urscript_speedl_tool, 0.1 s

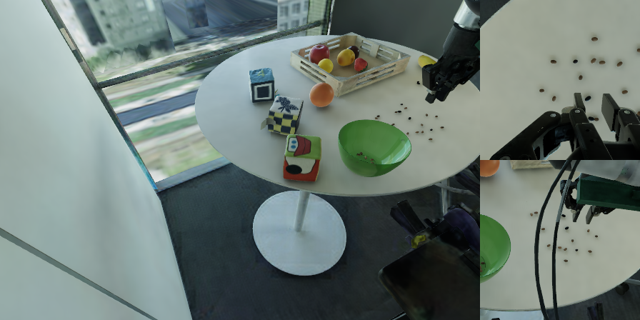R 458 380 530, 0 100 -1, -99 -1 -17, 26. Camera 471, -7 73 68, 100 10 0

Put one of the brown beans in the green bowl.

speedl(in_tool([0.002, -0.001, 0.029, 0.00, 0.00, 0.00]), a=5)
rq_move(179)
